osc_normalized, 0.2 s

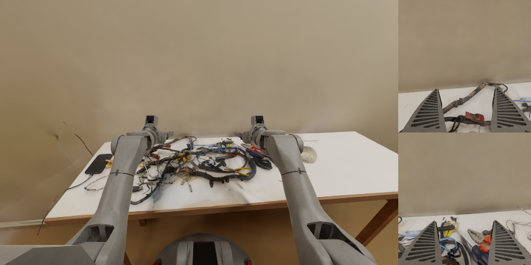R 518 -234 136, 90 -1 -43, -1 -100 1, 119. L 518 220 140, 91 -2 -42, -2 -100 0, 119. Base. Camera -238 24 575, 87 -1 -50, -1 -100 0

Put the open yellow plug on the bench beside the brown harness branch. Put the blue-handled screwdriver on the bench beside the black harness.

[0.000, 0.000, 0.000, 0.000, 0.000, 0.000, -0.98, 0.000, 0.000, 0.000, 0.000, 0.000, 0.000, -0.98, 0.062, -0.003, -0.006]
